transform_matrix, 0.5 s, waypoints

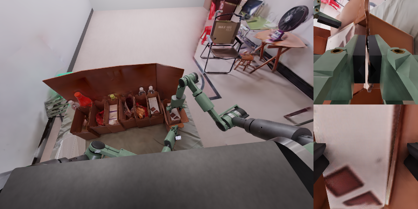R 531 -194 145, -1 0 -100, 9 -100 -1, 74. L 378 -173 167, 74 -47 -47, -60 -15 -79, 2. Base. Head -6 57. Camera 109 -4 926, 54 -5 -84, -10 -100 -1
right matrix: 0.996 0.088 -0.007 0.531 0.088 -0.996 0.005 -0.194 -0.007 -0.005 -1.000 0.145; gripper: 0.074
left matrix: -0.301 -0.596 0.745 0.378 -0.870 -0.147 -0.470 -0.173 0.390 -0.790 -0.474 0.167; gripper: 0.002
base: 0.000 0.000 0.000
head: -0.100 1.000

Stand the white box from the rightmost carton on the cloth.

right matrix: 0.996 0.091 -0.009 0.534 0.091 -0.996 0.003 -0.182 -0.008 -0.003 -1.000 0.152; gripper: 0.075
left matrix: -0.307 -0.594 0.744 0.375 -0.870 -0.142 -0.472 -0.174 0.386 -0.792 -0.473 0.168; gripper: 0.000
head: -0.099 0.999
